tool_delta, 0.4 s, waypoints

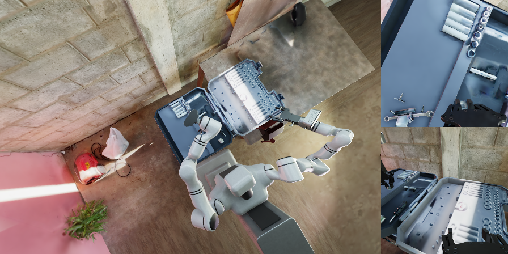R 503 918 204, -66 59 47, 60 2 80, 62. L 79 990 122, 0 100 8, 59 -6 81, 19. Camera 1086, 0 99 12, 100 0 0

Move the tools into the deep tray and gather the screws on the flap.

L498532542498501504481
